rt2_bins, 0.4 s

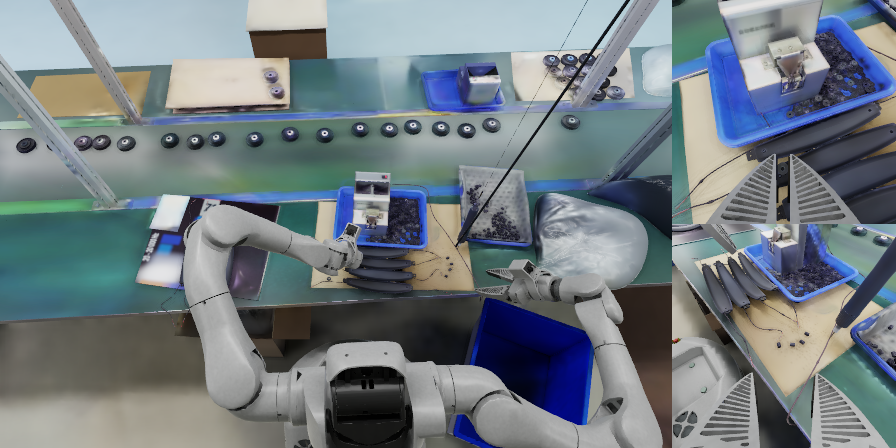R 364 -428 100, 40 49 -77, 77 -64 0, 69. L 500 -20 75, 44 -22 -87, -45 -89 0, 12. Camera -95 39 1341, 49 0 -87, -4 -100 -2

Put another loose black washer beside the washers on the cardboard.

0 128 128 128 128 128 128 107 118 164 128 128 127 114 232
